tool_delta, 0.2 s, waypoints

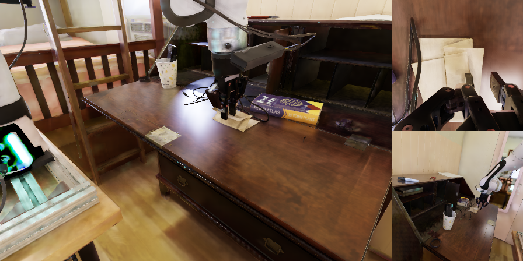R 84 244 544, 8 100 6, -75 10 -65, 24. Camera 284, -1 48 88, 100 2 0

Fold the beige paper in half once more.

R498504487500500501506
